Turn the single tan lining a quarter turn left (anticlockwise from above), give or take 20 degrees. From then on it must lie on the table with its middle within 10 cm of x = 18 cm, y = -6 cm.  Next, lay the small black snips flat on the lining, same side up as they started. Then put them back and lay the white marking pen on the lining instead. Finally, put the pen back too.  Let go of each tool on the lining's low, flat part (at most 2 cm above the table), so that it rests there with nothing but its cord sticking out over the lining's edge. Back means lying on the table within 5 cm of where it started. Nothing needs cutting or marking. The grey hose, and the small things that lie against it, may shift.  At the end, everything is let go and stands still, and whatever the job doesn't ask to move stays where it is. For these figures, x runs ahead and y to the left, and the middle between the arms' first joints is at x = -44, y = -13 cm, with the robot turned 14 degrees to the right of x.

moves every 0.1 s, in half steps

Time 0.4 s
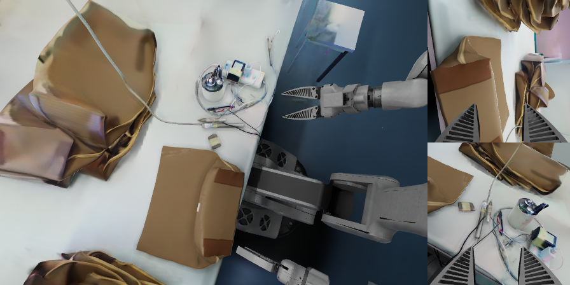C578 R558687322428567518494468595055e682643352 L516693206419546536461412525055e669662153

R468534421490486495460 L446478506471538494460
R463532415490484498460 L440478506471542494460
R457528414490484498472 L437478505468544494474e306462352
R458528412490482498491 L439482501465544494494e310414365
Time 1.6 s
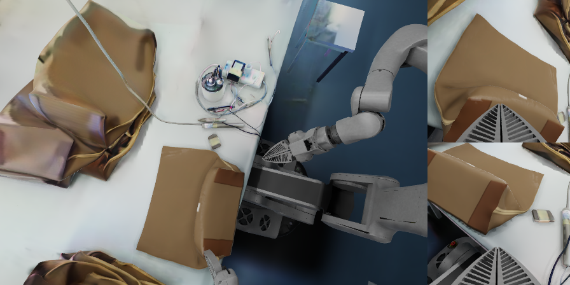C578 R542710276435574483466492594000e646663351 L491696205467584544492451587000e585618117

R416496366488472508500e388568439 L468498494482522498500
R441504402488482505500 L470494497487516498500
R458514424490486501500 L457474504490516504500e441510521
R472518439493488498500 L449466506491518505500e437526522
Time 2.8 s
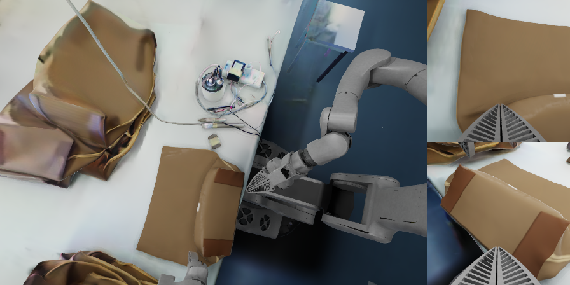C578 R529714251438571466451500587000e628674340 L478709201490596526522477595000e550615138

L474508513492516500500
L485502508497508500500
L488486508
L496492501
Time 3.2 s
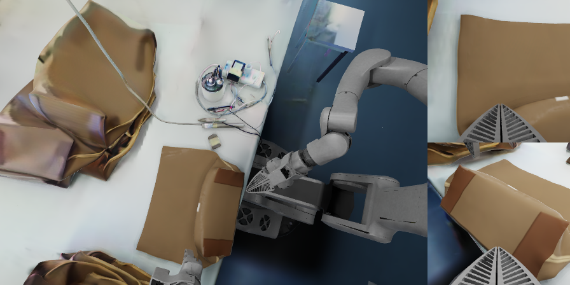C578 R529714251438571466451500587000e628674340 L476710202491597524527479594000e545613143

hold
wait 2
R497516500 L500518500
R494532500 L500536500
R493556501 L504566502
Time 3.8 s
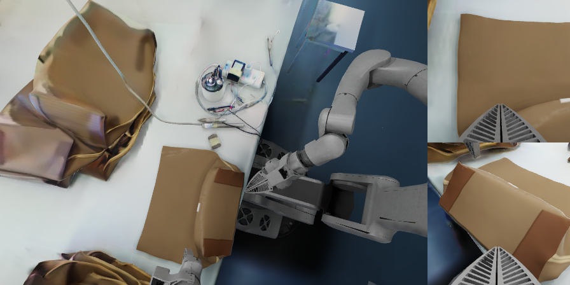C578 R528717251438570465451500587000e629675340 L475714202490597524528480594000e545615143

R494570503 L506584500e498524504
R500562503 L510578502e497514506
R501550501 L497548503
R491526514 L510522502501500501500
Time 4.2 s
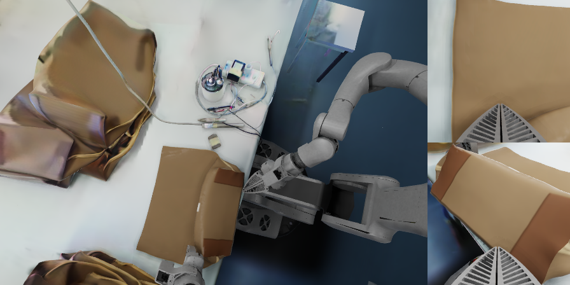C578 R527727251438571465451500587000e634676339 L476726202491597523528480594000e545618144

R479508527 L530508503501502501500
R467496541501504501500 L538500503501502501500
R462492545503506503500e496496504 L541500501503502500500e526484469
R468492545501506501500e498496504 L541500503503504500500e525482471
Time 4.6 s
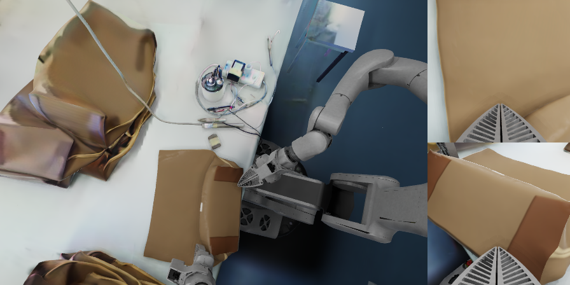C578 R522728257438571466453501588000e633675340 L484728202492597524530479593000e549618139

R474498545 L535490509504504502500
R476502548503506500500 L533492516506504503500
R468496554503508500500 L537498517504504502500
R459494556503508500500 L539498519504504502500
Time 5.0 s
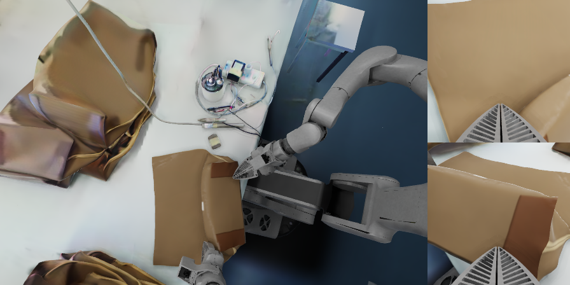C578 R517727265437571468456501590000e632673342 L492726205491596527535477591000e554616134

R453492556503508500500 L539498522506506500500
R448492553503508500500 L537498523506506500500
R444494548501508501500 L534500523504506502500
R437492541501508501500 L533498524504506502500
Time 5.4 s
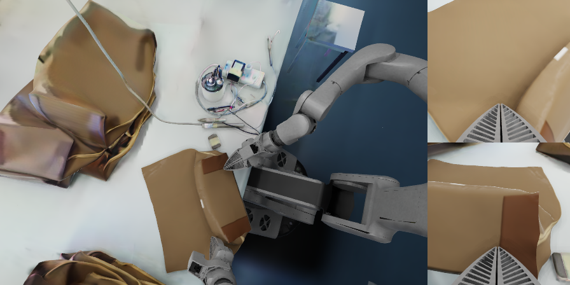C578 R509726273436571471460501592000e629671343 L498726209492595530539475589000e557615131

R430488539501508501500 L531498526506506500500
R428488531503508500500 L528498528507506502500
R428488522503508500500e448506469 L526498528506506503500
R430488518501506501500e451506466 L527498532504506502500
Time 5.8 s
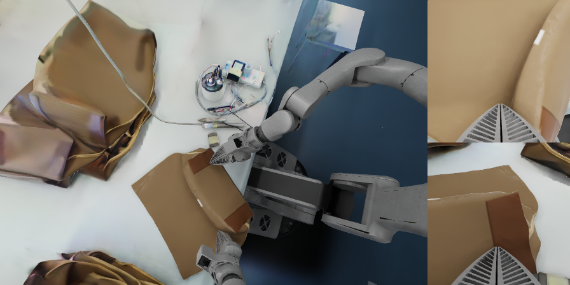C578 R494724279434571475466501594000e618671338 L505725215492594534544472585000e560614129

R431488517501506501500 L527496535506506500500
R434490511501508501500 L524496541507506502500
R436488510501508501500 L522496545506508503500
R440490506501506501500 L520496546506506503500
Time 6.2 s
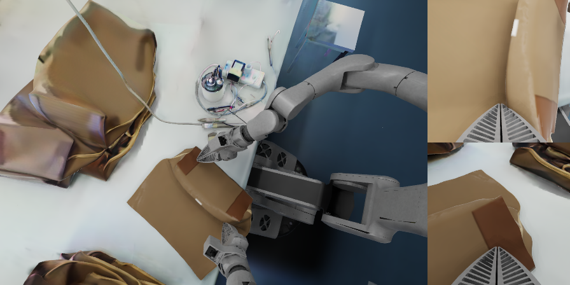C578 R481722281433571479471501596000e609671333 L510724222493592538549470582000e560615129

R443490506503506500500 L517496549504506502500e494524505
R448490499503506500500 L513498547504506502500e491528508
R449490498501506501500 L529512544504506496500
R500500500500500500500 L500500500500500500500
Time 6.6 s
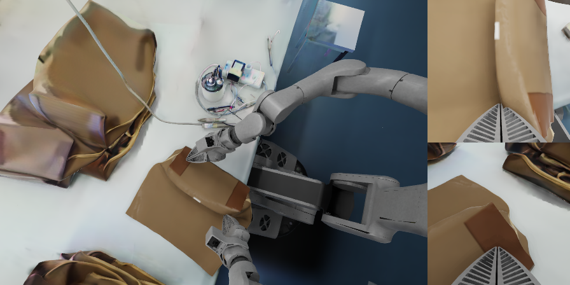C578 R472720281432571482474500597000e602669328 L510723228492591540552470580000e558618130

R500500500500500500500 L500500500
R497504500 L504504502
R494502500 L500504497
L497502497
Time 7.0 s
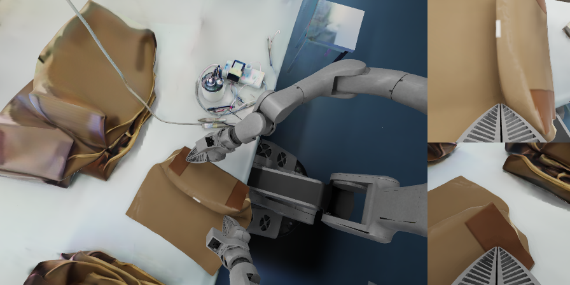C578 R472720281432571481474501597000e602669328 L510723228491591540552470580000e559617130

hold
hold
R508502506 L496502490
R515502508 L494504481
R521504511 L496506474
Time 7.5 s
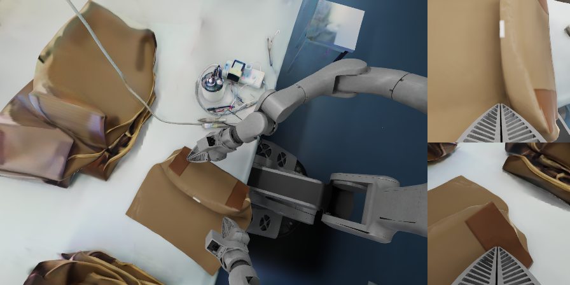C578 R473720281432571482474500597000e603669329 L510723226491591540552470580000e560617129

R522506510 L498506474
R504504502 L505504493500502497500
R488502492 L509502513
R484500488 L510500520
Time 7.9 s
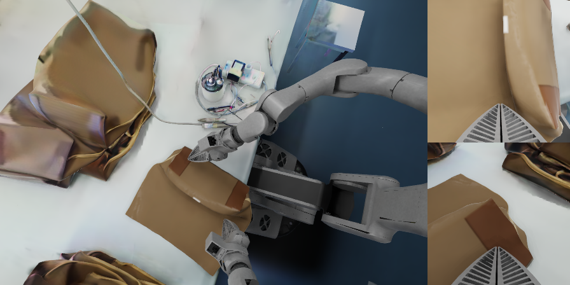C578 R474721281432571482475501597000e603670328 L511724225492591540552470580000e560617129

R479498489500502500500 L509498524503502500500
R475496490 L506496530
R472496490 L508498533503502500500e491524508
R472494493501502501500 L508498536e491528508
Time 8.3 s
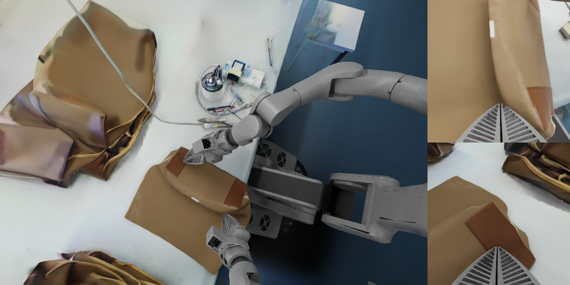C578 R469721280432571483476500597000e599669325 L510723230491591541553470579000e559619130

R472494490 L521510529503504494500
R475494490501502501500 L520504528503504494500
R500500500500500500500 L500500500500500500500
R500500500 L500500500500500500500
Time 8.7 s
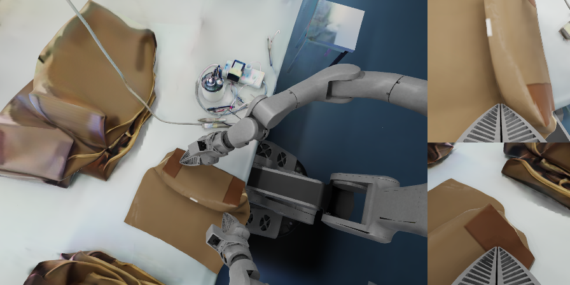C578 R466720279432571484476500597000e597668323 L510723230491591541553470579000e558620130

L503504500
L502504496
L500502494
hold
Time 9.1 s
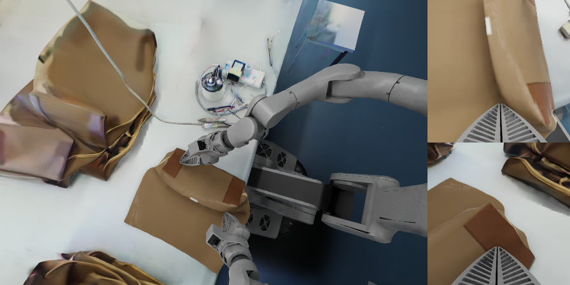C578 R466720279432571483476500597000e597668323 L510723230491591541553469579000e558620131

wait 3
R501496504 L504498507
R504492507 L508496515
R505492509 L508494517
R505492512 L506494519503502500500
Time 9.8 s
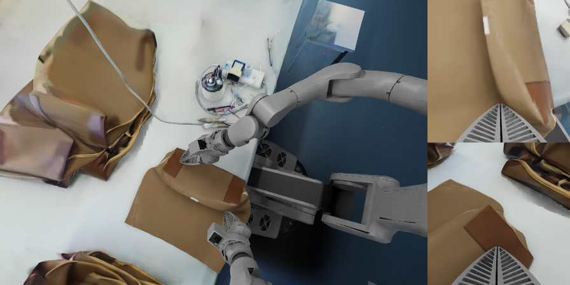C578 R467719280432571483476500597000e597667324 L511723231492591541554470579000e558620131

R508492512 L506494522
R507492510 L505494520
R507494510 L506492522503500497500
R507494510 L507492523
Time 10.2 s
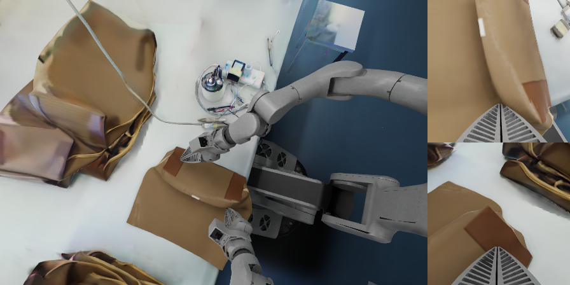C578 R467717281432571483476500597000e598667325 L513722235493591542554468578000e557621132

R507494510 L505494517e497518506
R507494510 L506494519503502500500e497518506
R507494510 L519504518
R505496509 L513502515
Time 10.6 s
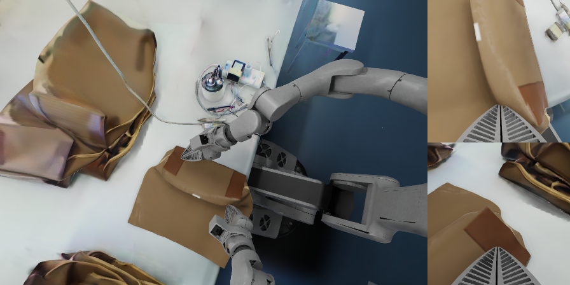C578 R468716283432571483476500597000e598667327 L513721238493590543555468577000e556624133

R507496507 L510498517
R507496507e502490517 L509494522501502499500
R507498507e502490517 L509494522
R499490511 L506494519
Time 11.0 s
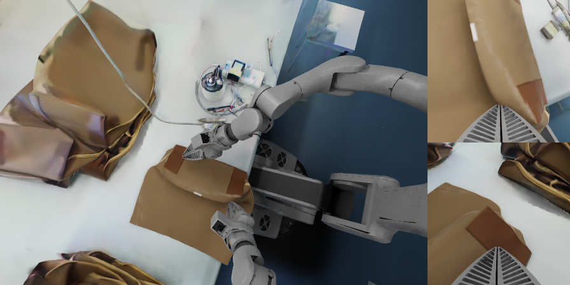C578 R469716284432572483476500597000e598666329 L515720240494590543556468577000e555625134

R500492508 L505494517
R500494506 L503494519503502497500
R501494504 L505494517
R503494503 L504494507
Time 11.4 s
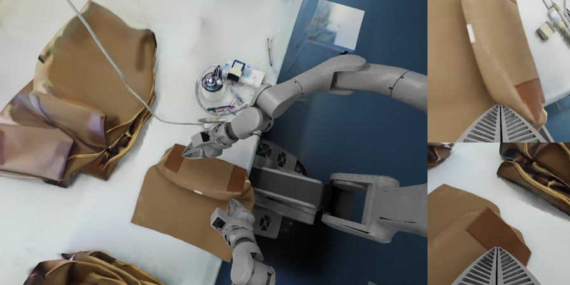C578 R469715284432571483476500597000e599665329 L515720243495590544556466576000e554625135

R503494503 L501494499
R503496503 L500494497
R503496503 L500492497
R503498503 L499492496
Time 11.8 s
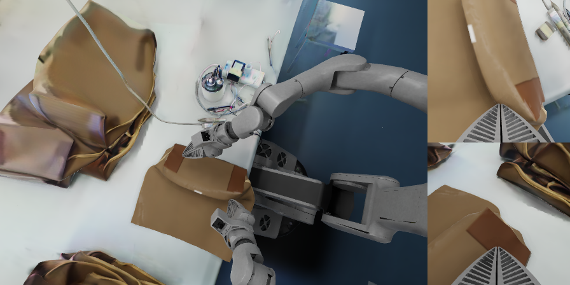C578 R469714285432571483476500597000e599665330 L515719242495590544556466576000e554625135

R503498503 L499494496
R503498503e499492511 L500494497
R503498503e499492511 L499494499
R497494506 L499494499
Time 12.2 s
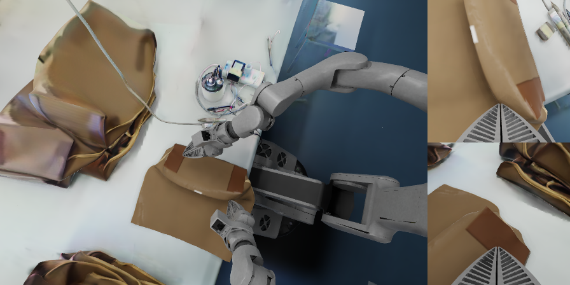C578 R470714285432572483476500597000e599664331 L515718241495590544556466576000e554624134

L500494497
L500494497
R501498501 L500494497
L500492497
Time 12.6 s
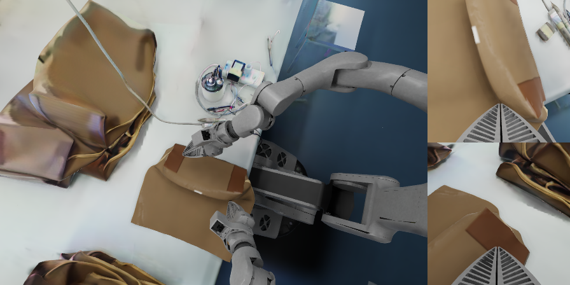C578 R470714285432571483476500597000e599664331 L515718240495590544556466576000e555624134

L500492497
L500494497
L499494499
L500496500
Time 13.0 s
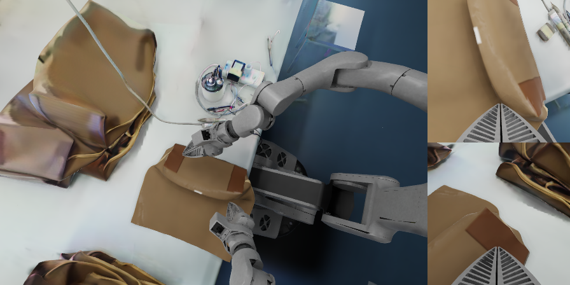C578 R470714285432571483476500597000e599664331 L514717240495590543556466576000e555623133

hold
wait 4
R507486510500500500533 L498484491
R512474519500500500533 L492468483
R525460545503502497523 L474448462500500503500
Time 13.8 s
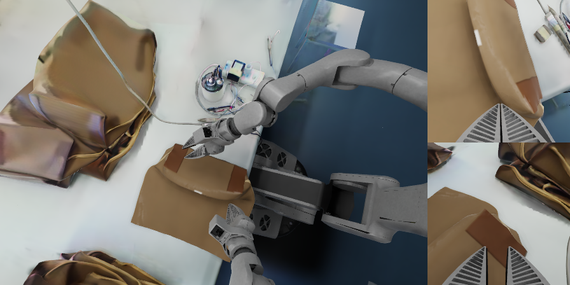C578 R472710288432572483476501597029e600663334 L514712237496590544556466575000e556620133

R541454563503502494505 L457434447497502506500
R559472589505506487500 L429428437494506508500
R578494607507508480500 L403428432492510512500
R587510613508508476500e530450562 L388430434492512515500
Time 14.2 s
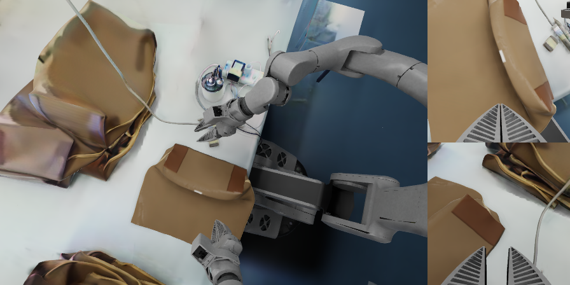C578 R485706303440579486480501598032e604658342 L501702224494591540561472574000e554613134

R586514616508508473500e531444564 L387428438492512515500
R580508627508510476500 L359396431493512522500e489362529
R579510623508510476500 L340378422493514528500e491378535
R569534605507508480500 L341378420492514527500e490400539
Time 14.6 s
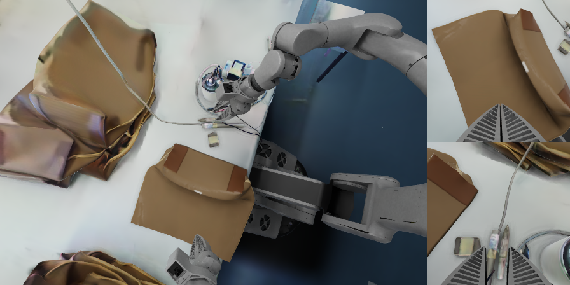C578 R501710325454588493485500599032e610649351 L483693214490593536568480570000e551597139

R551548594505506485500e531476528 L348384419492516524500e487416545
R529570568503504492500e532488520 L370400431492514521500e487432545
R500564557 L392414441492512518500e488442543
R496556528 L435440473497508511500e493462528
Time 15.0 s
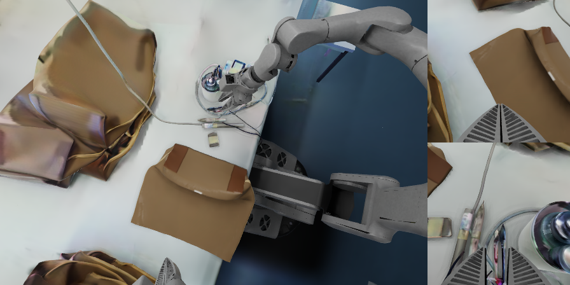C578 R506722337457590496487499599032e615648355 L463680201483593533575490566000e549586145

R504554510 L472468501500504506500
R503530503e506496503 L493494504
R504514499e501492504 L496500501
R494490503
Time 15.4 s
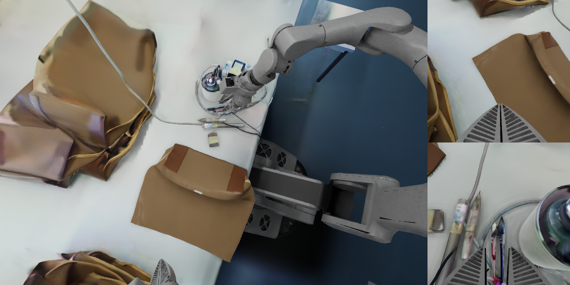C578 R507728338458591496488499599032e616648355 L462678202483593533575491565000e548585147

R496494501
R497496503
R497496503
hold
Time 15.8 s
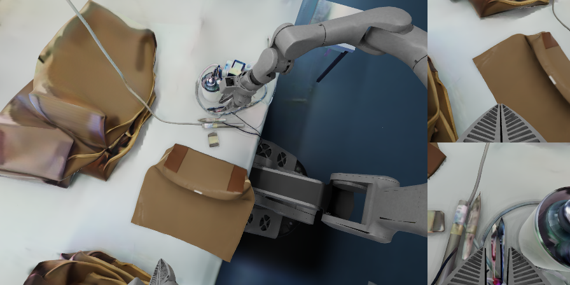C578 R506727338458591496488499599032e616648355 L461678202482593533576491565000e548585147

hold
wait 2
R499502501
R497504503
R497506500
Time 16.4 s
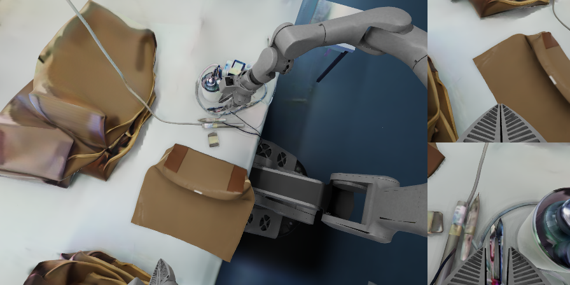C578 R506727339458591496488499599032e616648355 L461678202482593533576491565000e548585147

R496506498e496486504
R497508497e495482507
R492496500
R494498500
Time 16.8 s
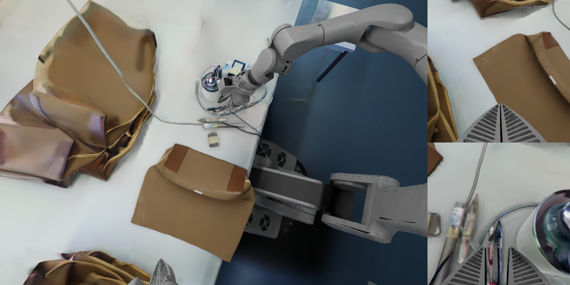C578 R505728339457590497488498599032e616646356 L461678202482593533576491565000e548585147

R502506496
R502508496
R502510496
R503512497e498488504
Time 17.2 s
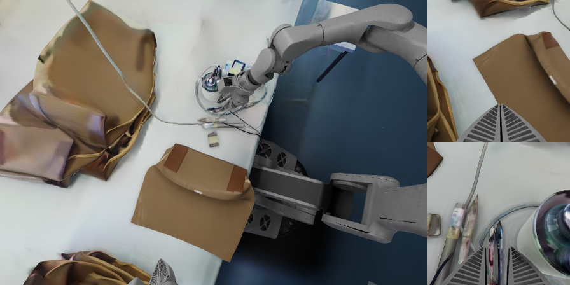C578 R505729339458591496488498599032e616646356 L461678202482593533576491565000e548585147

R504514499e500486506
R496496498
R499500496
R503508494
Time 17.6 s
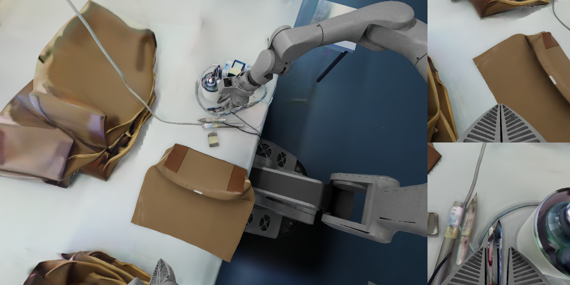C578 R504730339457590496488498599032e616645356 L461678202482593533576491565000e548585147

R504510496
R504512496
R506512497
R506514497e499492501
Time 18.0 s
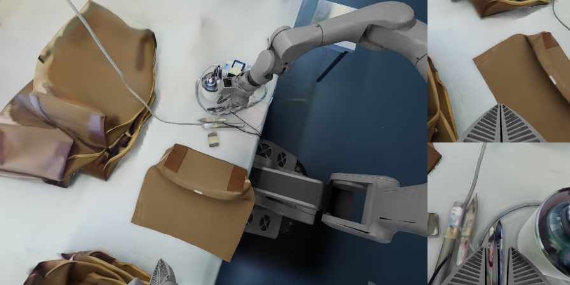C578 R505731339458591496488498599032e616645356 L461678202482593533576491565000e548585147

R506514497e497492503
R497500497
R502504496
R504510496
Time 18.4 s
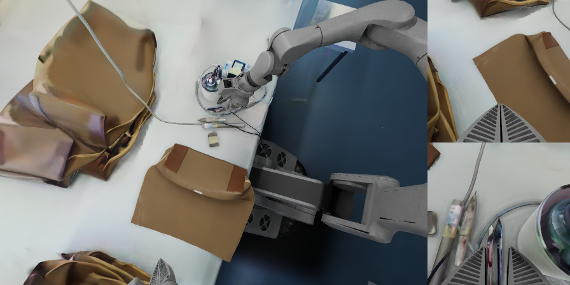C578 R504731339457590496488498599032e616644357 L461678202482593533576491565000e548585147

R504512496
R504512496
R506512497
R506514497
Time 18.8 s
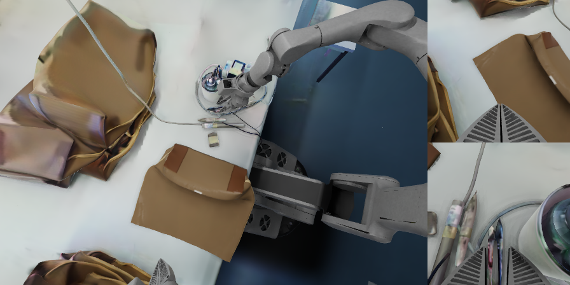C578 R504732339457590496488499599032e616644357 L461678202482593533576491565000e548585147

R506516497
R506516497
R507514496
R507512496
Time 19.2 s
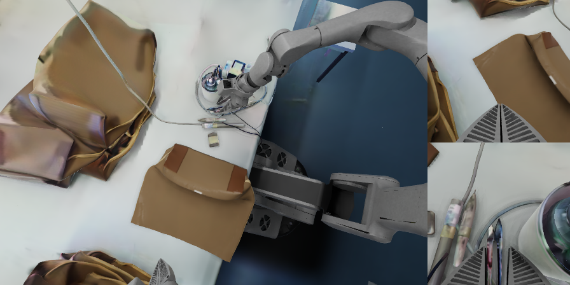C578 R504733339457590496488498599032e616644357 L461678202482593533576491565000e548585147

R500500500
hold
hold
R504504499
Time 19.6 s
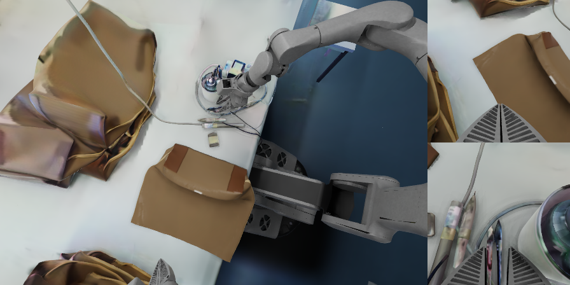C578 R504732339457590496488499599032e616644356 L461678202482593533576491565000e548585147

R504504499500500500495
R504502499500500500495
R503502500500500500491
R503504500500500500491
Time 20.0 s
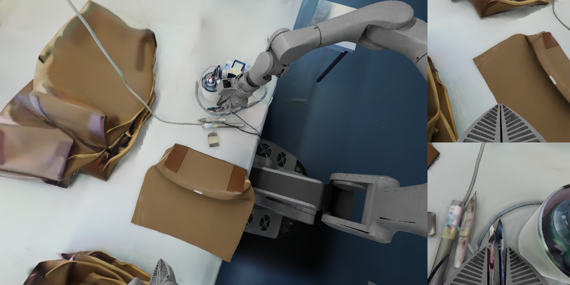C578 R504732339457590496488499599022e616644357 L461678202482593533576491565000e548585147

R503504500500500500491
R500502500500500500491
R500502500500500500492
R503502500500500500493
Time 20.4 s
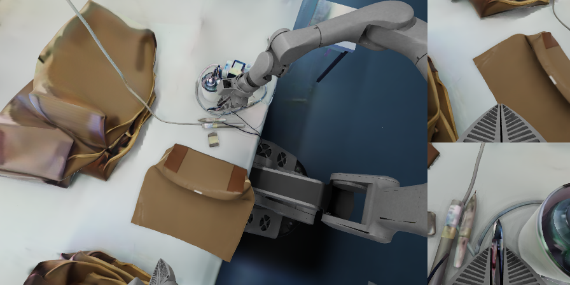C578 R504732339457590496488499599016e616644357 L461678202482593533576491565000e548585147

R500502500500500500495
R500502500500500500495
R510500505500506500506
R520500507500510500500
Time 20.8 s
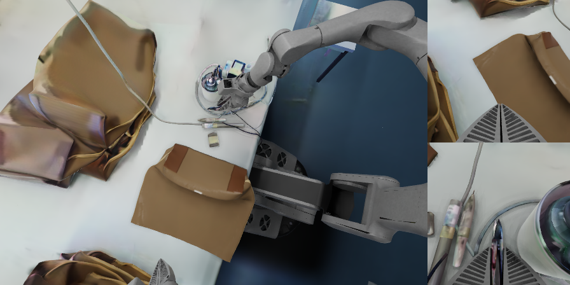C578 R505732340457590497490498600016e617644357 L461678202482593533576491565000e548585147

R527500508500514500500
R527498508500514500500
R524478505499510499500
R521458500
